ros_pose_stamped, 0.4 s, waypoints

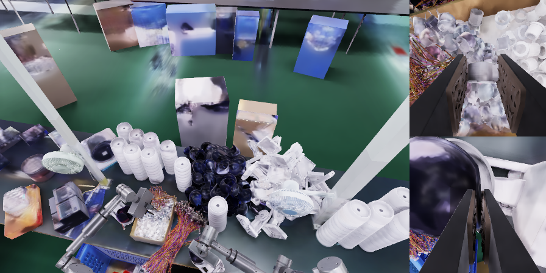R 210 7 145, 9 -2 -100, -56 -83 -3, 3. L 460 313 169, -1 -34 -94, -93 35 -12, 23. Camera -66 -12 1433, 66 0 -75, -2 -100 -2
right_pose: {position: {x: 0.2102, y: 0.0072, z: 0.1450}, orientation: {x: -0.955, y: 0.293, z: -0.045, w: 0.004}}
right_gripper: {position: 0.0031}
left_pose: {position: {x: 0.4604, y: 0.3128, z: 0.1692}, orientation: {x: 0.553, y: -0.815, z: 0.141, w: 0.101}}
left_gripper: {position: 0.0231}

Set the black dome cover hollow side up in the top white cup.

right_pose: {position: {x: 0.2097, y: 0.0049, z: 0.1410}, orientation: {x: -0.954, y: 0.296, z: -0.042, w: 0.002}}
right_gripper: {position: 0.0000}
left_pose: {position: {x: 0.4603, y: 0.3127, z: 0.1691}, orientation: {x: 0.552, y: -0.815, z: 0.141, w: 0.101}}
left_gripper: {position: 0.0174}
